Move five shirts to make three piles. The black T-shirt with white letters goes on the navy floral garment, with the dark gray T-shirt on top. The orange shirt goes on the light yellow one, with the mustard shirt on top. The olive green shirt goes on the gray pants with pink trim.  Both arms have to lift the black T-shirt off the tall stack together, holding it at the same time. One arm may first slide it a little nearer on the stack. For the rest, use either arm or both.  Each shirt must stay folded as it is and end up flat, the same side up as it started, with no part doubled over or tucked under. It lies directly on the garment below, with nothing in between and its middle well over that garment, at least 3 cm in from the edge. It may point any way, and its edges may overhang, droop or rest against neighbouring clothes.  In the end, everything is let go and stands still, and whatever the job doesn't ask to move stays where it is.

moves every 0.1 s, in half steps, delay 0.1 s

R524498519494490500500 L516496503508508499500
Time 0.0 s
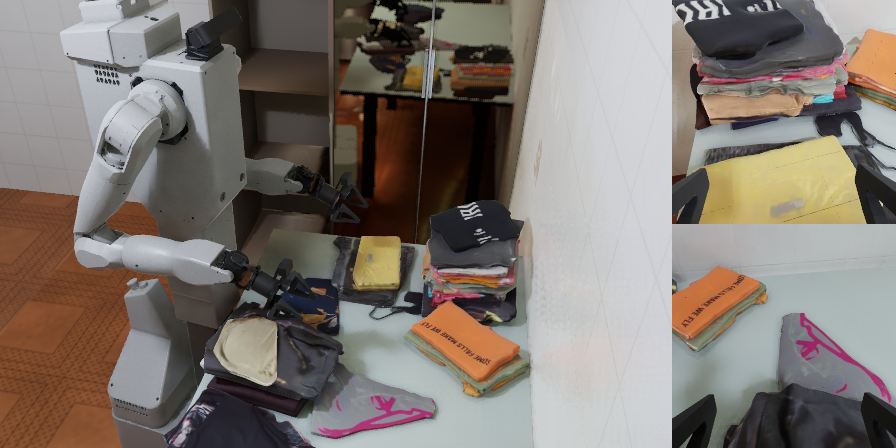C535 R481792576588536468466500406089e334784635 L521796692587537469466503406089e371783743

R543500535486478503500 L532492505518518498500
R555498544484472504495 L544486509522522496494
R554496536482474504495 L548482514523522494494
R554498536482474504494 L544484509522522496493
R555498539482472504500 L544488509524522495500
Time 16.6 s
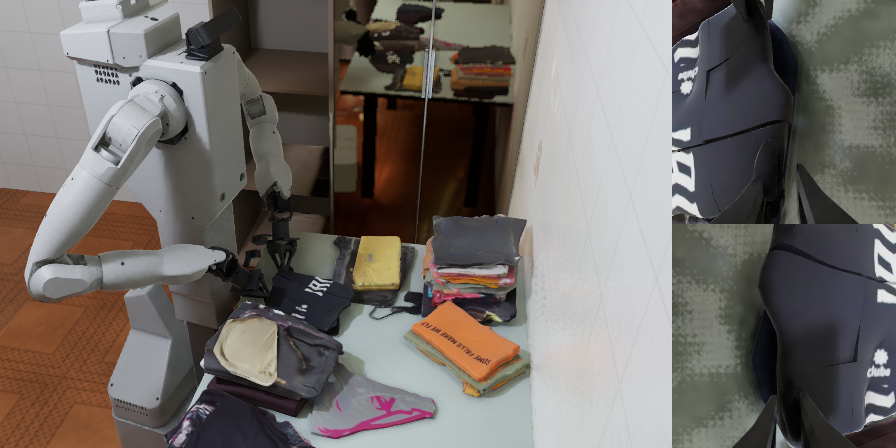C535 R446836640559578522578452460013e317768584 L457833666506577436428548550014e425758800

R483524513501500502533 L482526509500500500536
R492508507501500502533 L491510503500500500536
R497502503501500502526 L497502499500500500527
R499500503503500501506 L499500498500500500507
R498502505
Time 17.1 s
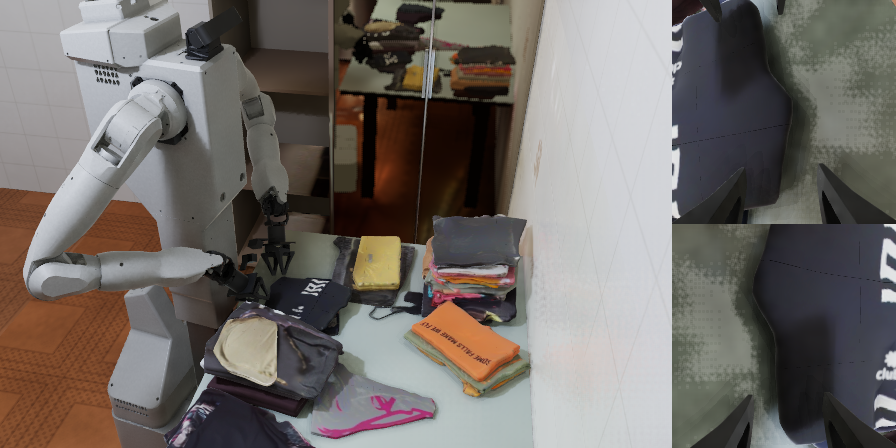C535 R443840641559578523578452461042e316768586 L453838668506577437427547550043e423758801

R499502503
hold
R491482499 L498484507
R483464495 L499464515
R497434492 L510436511
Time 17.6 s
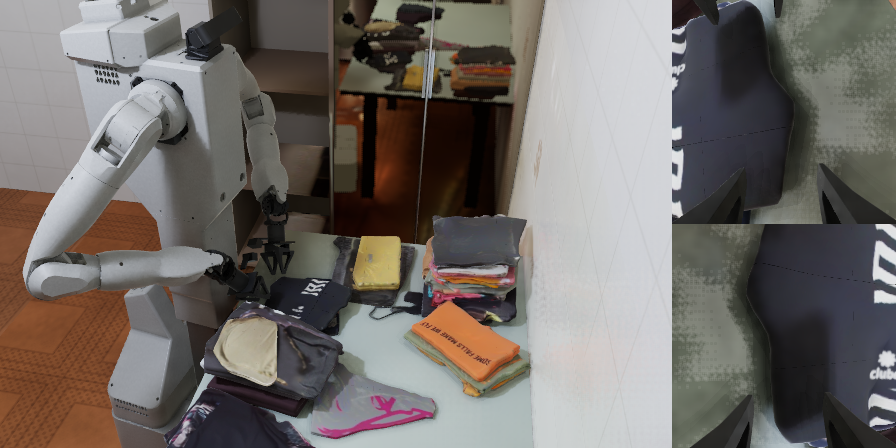C535 R444837641560577523578452460042e316768586 L453836668506577436427547550043e424757802

R512422485 L527422509
R542412480 L543412489
R566406478 L554410474
R573408477 L562408466
R572408480 L562408466
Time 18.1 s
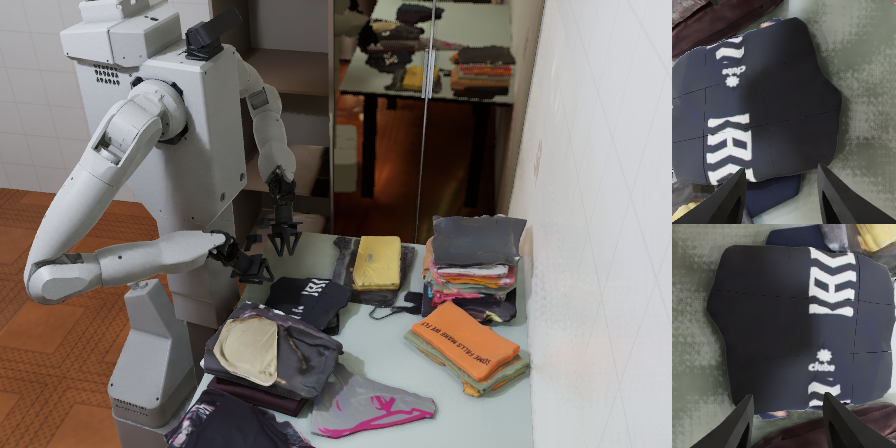C535 R450818638558578523579454460042e320768581 L461817667505578438427546551043e430753804

R560424482 L548422469
R550436486e544528505 L539436473
R529466492e522518513 L522466484
R510488503 L505488492
R495502508
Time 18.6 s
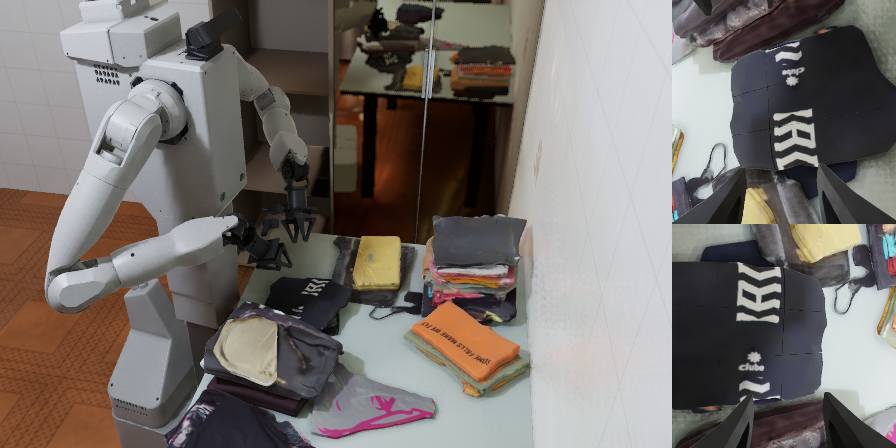C535 R462803633560577521577451460042e331773579 L472802662507577437428548551043e437755801

R495504504
R497504503
R499502503
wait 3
R525498506500496500500 L528498513499498498500
R553494510499494498500 L556494524499494496500
R576486508498496494500 L572494533499492496500
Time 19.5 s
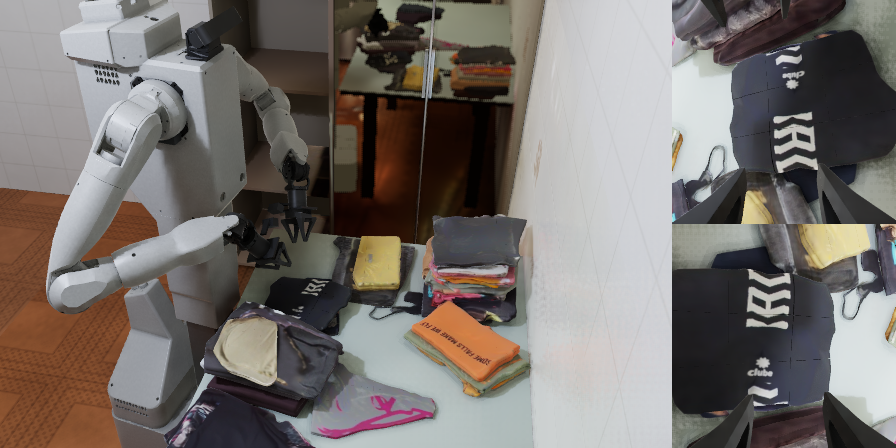C535 R462804636557578524580454461042e333774580 L473801662506576436427547549043e438754801

R583480506499496492500e571540529 L571496538500492496500
R579484507497494492500e567536533 L567498537500492496500
R573488514500494494500 L566496533500494496500
R574488511500494496500 L564498534501494497500
R576486510499494496500 L570496534500492496500
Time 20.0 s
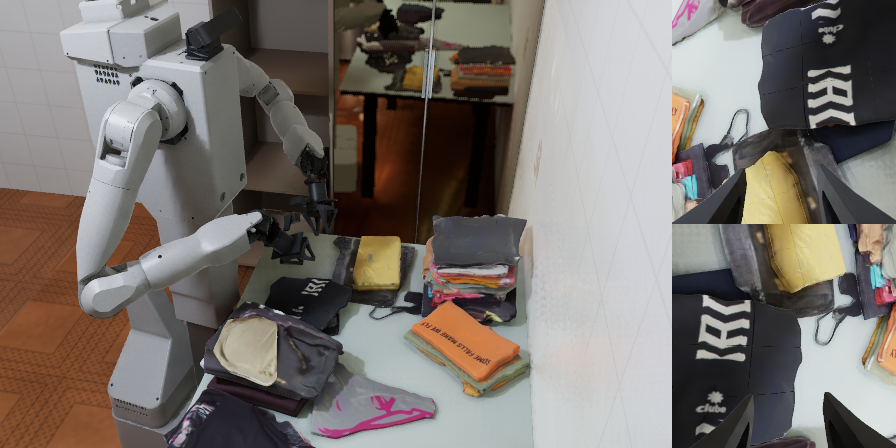C535 R480802639559576527580450466042e350783585 L490799669513576436425550544043e440749804

R578484510498496494500 L570494534498492494500
R575484513500494494500e570518521 L570492534499492496500
R574486511500494494500 L568494535500492496500
R572488512500494496500 L567494533500494496500
R574488509499494496500 L567492533499494496500
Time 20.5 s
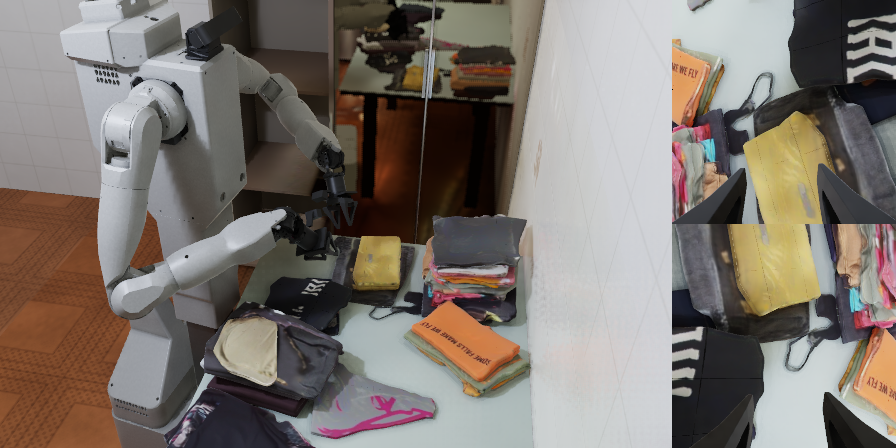C535 R497800642560574530580448470042e367787588 L507798677519575436424552538043e443746806

R576484510498494494500 L574490534498492494500
R574484511498494494500 L574490534500492494500
R571486512500494496500 L571492531500492496500
R572486512500494496500 L571490531499492496500
R572488512499494496500 L573486531498492494500
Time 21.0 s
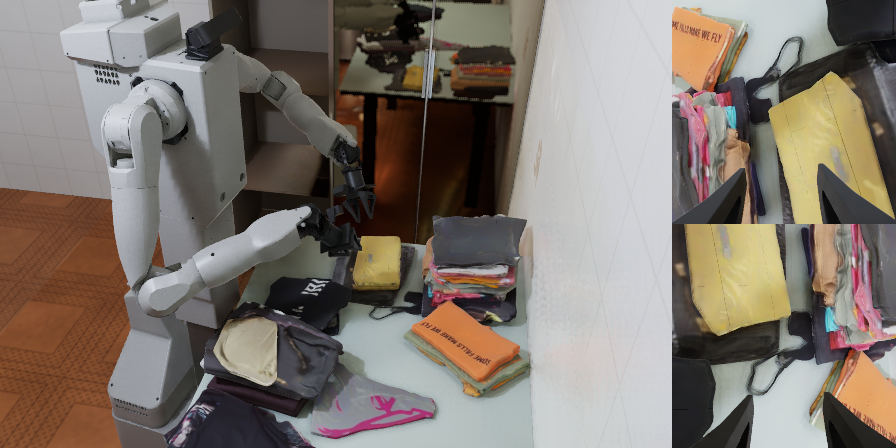C535 R514798645560573532580445475042e384787591 L523797685525573437423554532043e445744806

R571486514499494496500 L571488531499494496500
R574484515500492496500 L571488531499494496500
R571484514500492496500 L573488531500492494500
R572486512499494496500 L575486530500492494500
R573486514498494494500 L572486529499492496500
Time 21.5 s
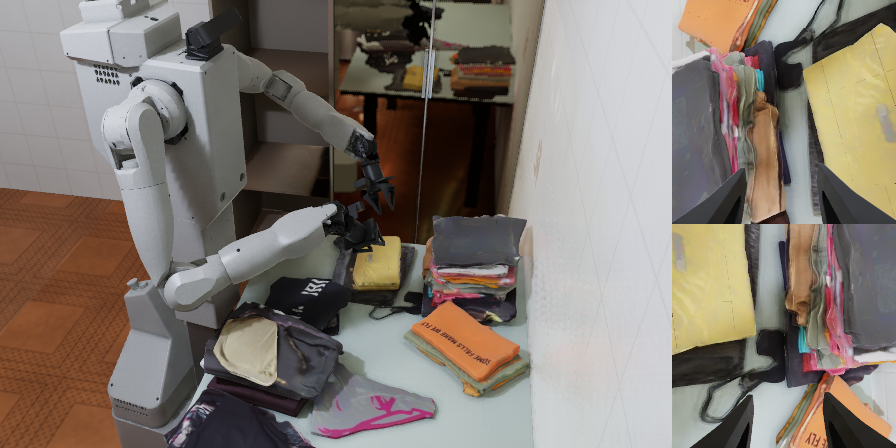C535 R531796648560572536580443481042e400786594 L541795693531572438422557527043e449744805

R571486514500494496500 L570486528497492497500
R567486514500494496500 L567486525496494495500
R564486511500496496500 L563490526499494496500
R559486510499496496500 L560490523499494496500
R555488512499494496500 L557486522499494496500
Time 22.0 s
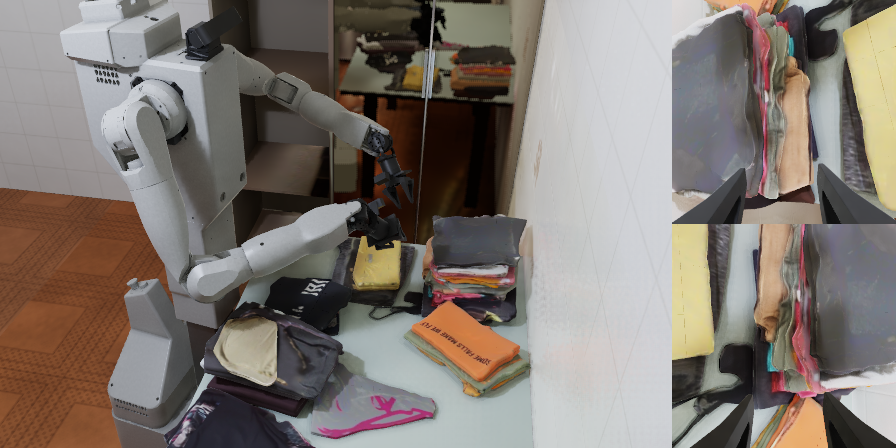C535 R547794651560570538579441485042e414782598 L556793700537571439422559521043e452745802

R554488512500494496500 L552486519499494496500
R550488509 L549488518499494496500
R543490508499498498500 L544488516
R537490508499496498500 L537490514499498496500
R523492504 L526490507
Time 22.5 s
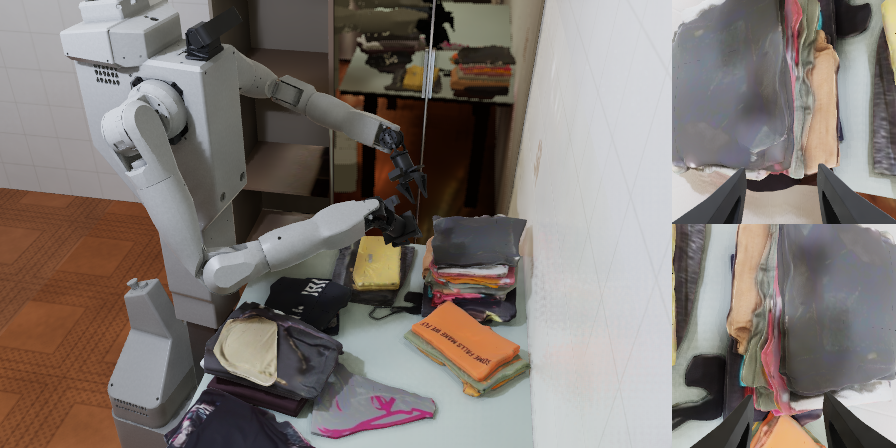C535 R558793653559569541579439488042e423778601 L567791705541569440422560517043e456746799

R520494503 L522494507499498498500
R520496503 L522494507
R518496504499498498500 L520492508499498498500
R517494505 L517492506
R516494503 L517494505
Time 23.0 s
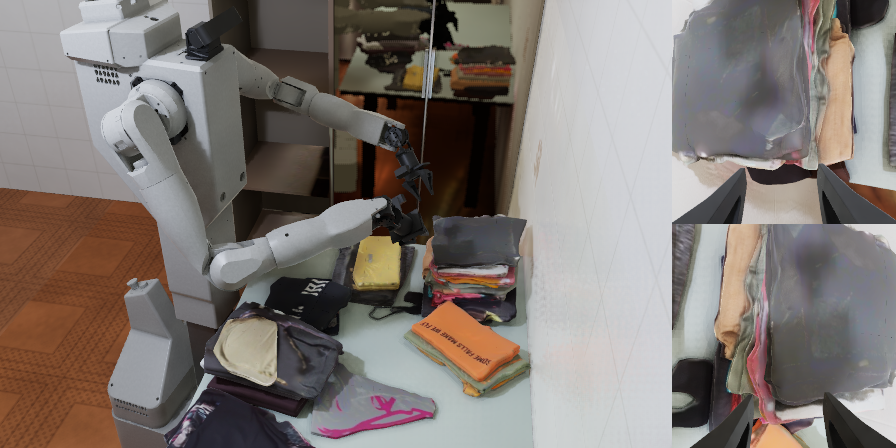C535 R562792654559569541579439490042e428776603 L572790707542569441422561515043e457747798

R514496503 L517494505499498498500
R514494503501498497500 L517492505
R514494503 L515494505
R511496500 L512496504
R506496500 L507494502
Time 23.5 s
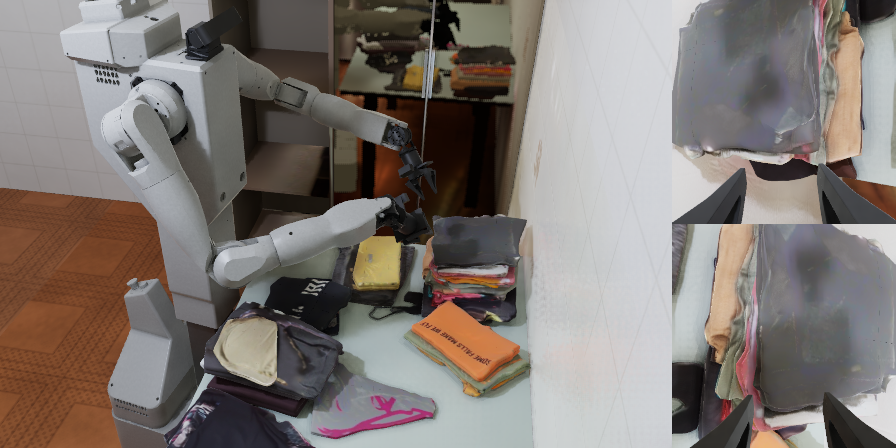C535 R565792655559569542578438490042e430775604 L575790708543568441422561514043e458748797

R504496500 L502496499
R502496499 L502496499
L502496499
L502496499
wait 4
R509516507 L507514491
R517530513 L515528482
R521536516 L517536477
R518534519 L514534476
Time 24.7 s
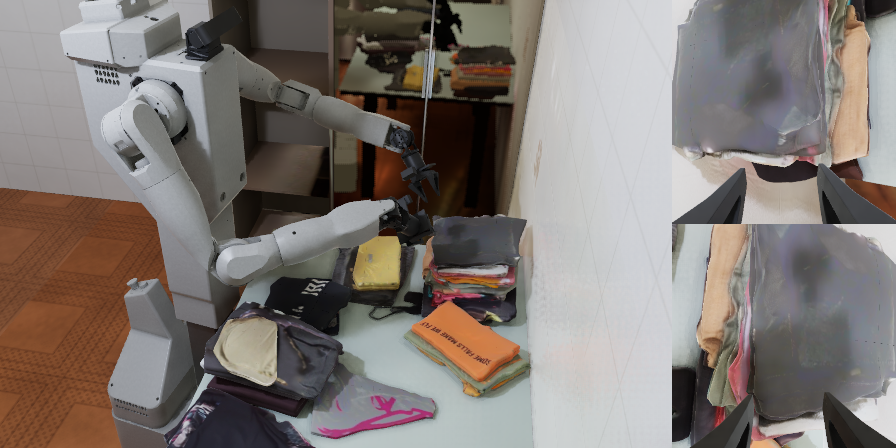C535 R568794656560568542578438490042e432774605 L577793707543568441423562515043e460749794

R517528517 L514526480
R516526513 L515522484
R515526512 L516522486
R514526510e516488498 L516522486
R514526508e516488496 L513524484
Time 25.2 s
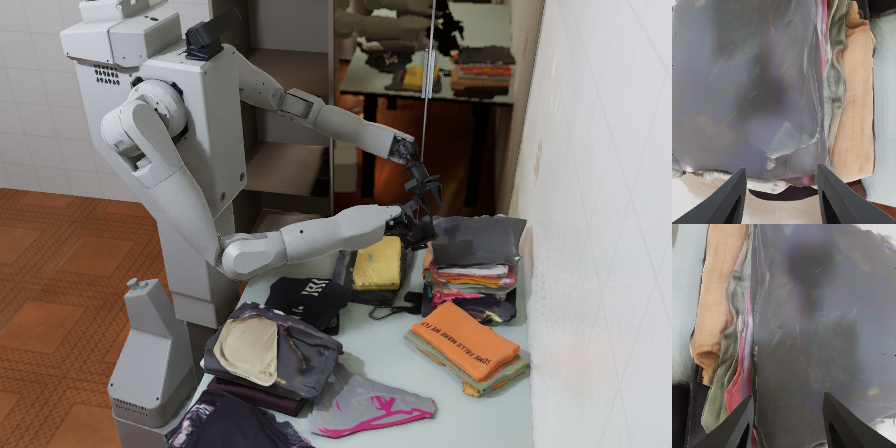C535 R572801660560568543578438490042e435773609 L580800702543569441422561515043e462754788

R516526503 L512526485
R516530498 L513526489
R514534497 L514528493
R510526503 L513522495
R507516502 L509516497
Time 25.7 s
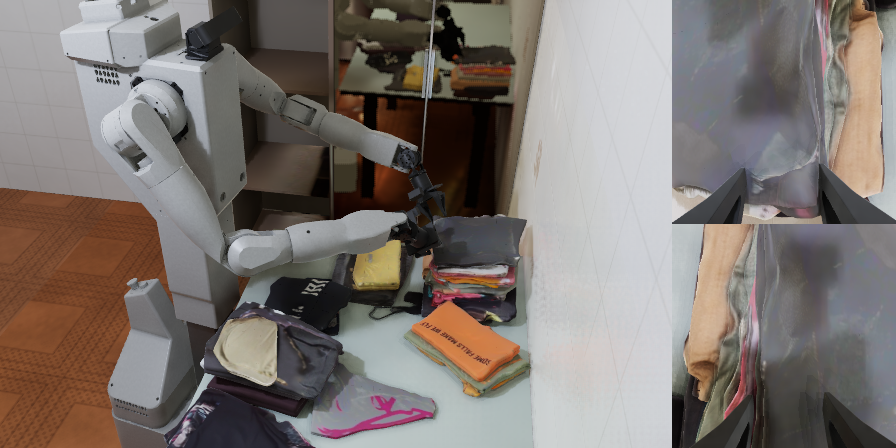C535 R576808662560568543578438490042e438771610 L583807700543568441422561515043e464758783

R502510499e507494491 L504508499
R499508498e504496488 L500506500
R496508495499500503460 L498506501500498500460
R498506488498500501460 L497506499500498500460
R496512489497500503472 L496506500501500502473
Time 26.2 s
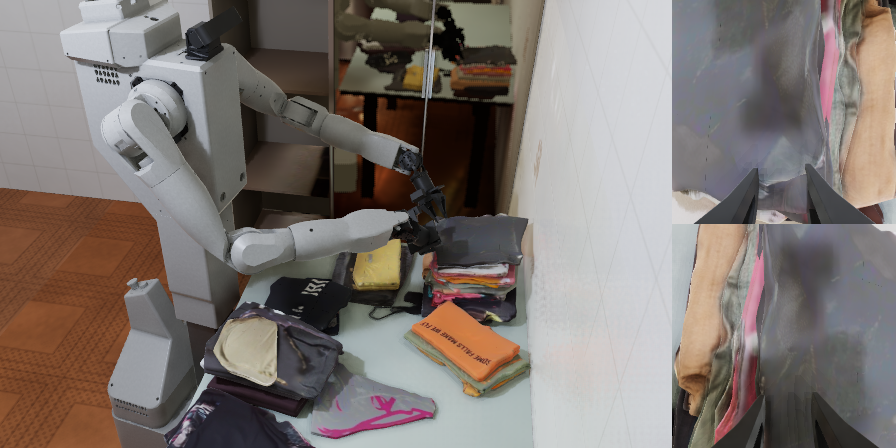C535 R577807664561566544576436491026e439770611 L585807699545567440424563513023e464758782

R496514484497502503477 L494510500501500504483
R495516487499502503479 L492512501501500504484
R496516489500502504479 L494510502501500502484
R495514491500502504479 L494510502
R495490491 L494486500
R495466493 L496462501
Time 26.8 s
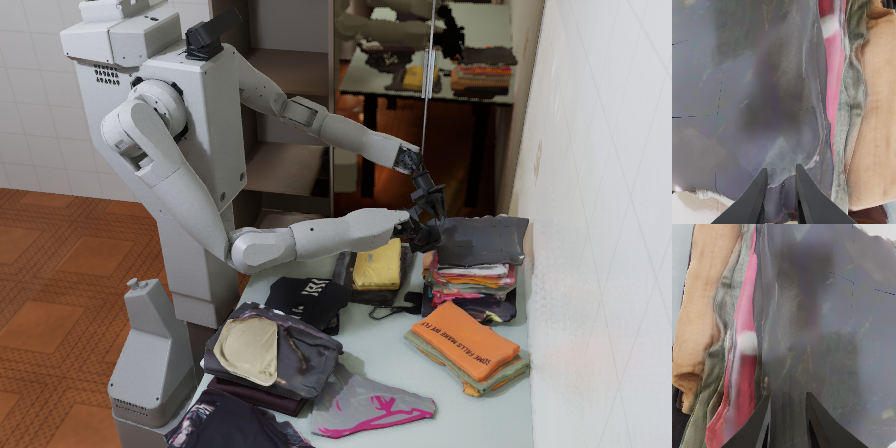C535 R577806664560567544577436491022e440769610 L585806699545567440424563513017e464758782

R498448494 L500446504
R506434500 L505434502
R512446504500500494490 L512448508
R513464506502500493481 L518460508499498492490
R511474507502498493482 L517474506499498492490
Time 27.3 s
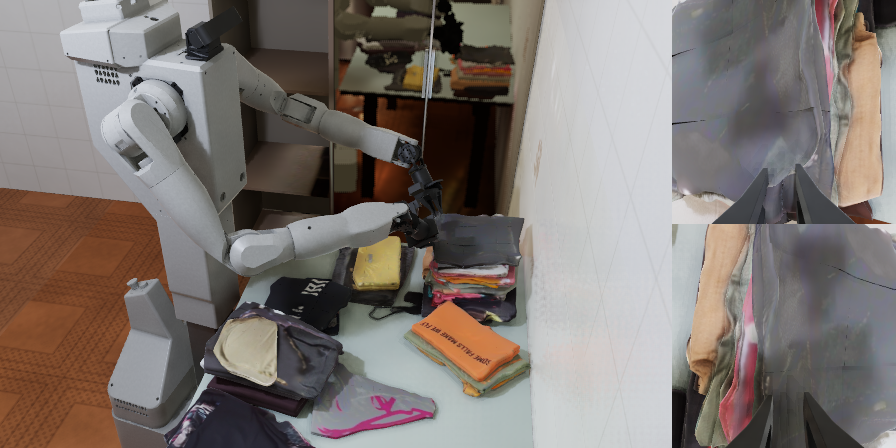C535 R574802662557570542580440492019e439769608 L582801697541569441421560515016e464757783

R512474508502498493482 L517474506497498492490
R512474508502500493490 L517474506498500494490
R510474509502500493490 L517476505498500494490
R509478507e506494493 L515480505498498494490
R506486504e506494493 L510484505
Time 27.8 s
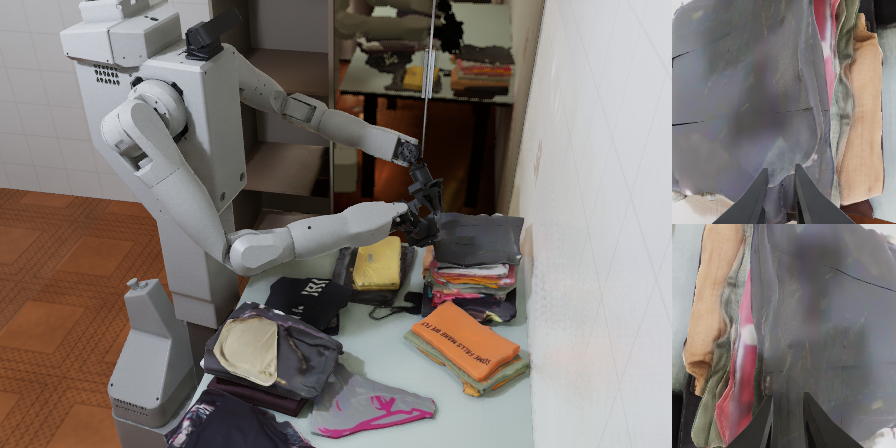C535 R575801662558569543579439491018e439769608 L582800698541569440421560515016e464756784

R504490499 L507490502
L504496500
hold
L502496499
hold
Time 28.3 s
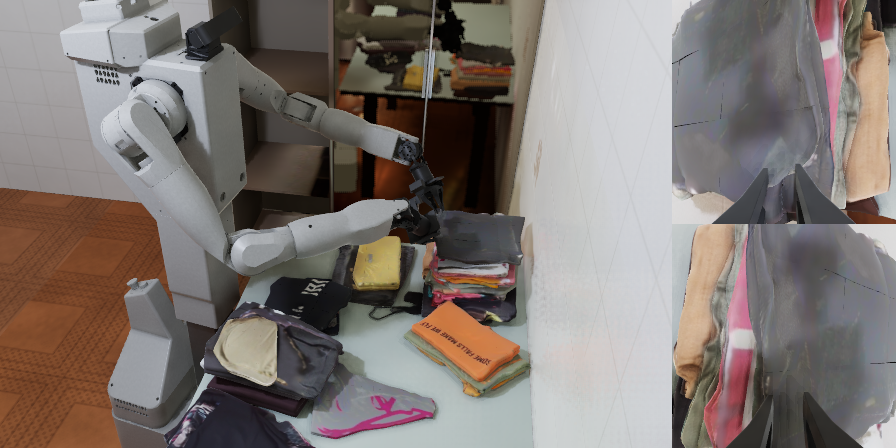C535 R576798663560568543578438491018e440768607 L583798698542568440422561514016e465756784

hold
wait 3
R506476500 L506476500
R510452498 L510450498
R518414496 L519414499
R526382495 L527386499
